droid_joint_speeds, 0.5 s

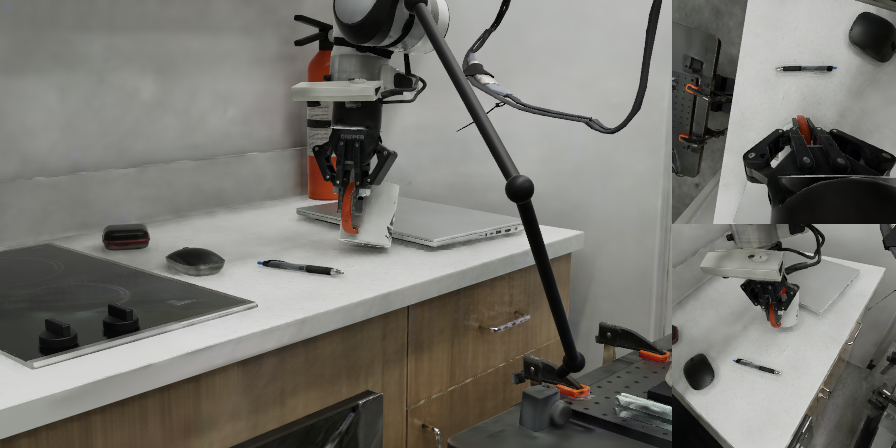R joints 6 7 4 -125 12 129 76, 527 126 81, -5 16 -99, 96 28 -1, 16. Camera -412 1067 316, 70 -68 -20, -70 -72 0

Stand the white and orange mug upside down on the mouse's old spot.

[-0.23, 0.25, -0.05, 0.38, 0.48, -0.64, -0.68, 1.00]
